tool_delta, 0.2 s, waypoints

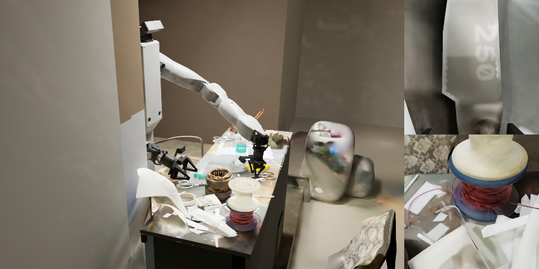R -49 744 1509, 87 37 -33, -36 2 -93, 89. L 296 906 1846, -11 99 4, -27 -7 96, 43. Camera 928, 0 34 94, 100 0 0

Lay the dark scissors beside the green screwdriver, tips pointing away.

L500500504500500500457
